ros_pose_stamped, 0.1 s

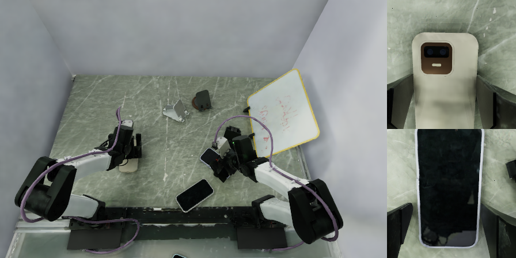R 214 -177 18, 41 50 -76, 77 -63 0, 87. L 285 224 18, 66 1 -75, 3 -100 1, 76. Camera -172 -12 954, 52 -4 -85, -1 -100 4
right_pose: {position: {x: 0.2145, y: -0.1767, z: 0.0182}, orientation: {x: -0.848, y: -0.401, z: -0.312, w: 0.147}}
right_gripper: {position: 0.0865}
left_pose: {position: {x: 0.2855, y: 0.2240, z: 0.0183}, orientation: {x: -0.936, y: -0.014, z: -0.352, w: 0.002}}
left_gripper: {position: 0.0765}

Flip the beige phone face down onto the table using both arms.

right_pose: {position: {x: 0.2164, y: -0.1780, z: 0.0183}, orientation: {x: -0.851, y: -0.399, z: -0.310, w: 0.145}}
right_gripper: {position: 0.0872}
left_pose: {position: {x: 0.2824, y: 0.2238, z: 0.0126}, orientation: {x: -0.941, y: -0.013, z: -0.339, w: 0.005}}
left_gripper: {position: 0.0597}
